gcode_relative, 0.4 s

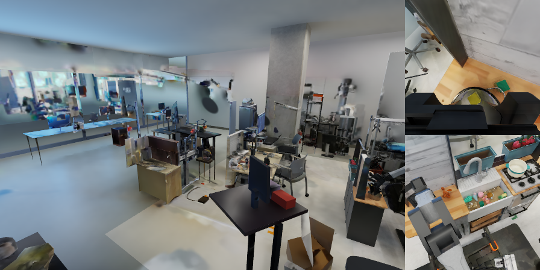R 569 138 222, 49 39 -78, 48 -87 -14, 53. Camera 1027 2990 1475, 56 -79 -25, -81 -58 0

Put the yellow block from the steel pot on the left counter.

G91 G1 X2.3 Y2.7 Z-19.5 A0.1 B0.1 C-0.1 S53.1
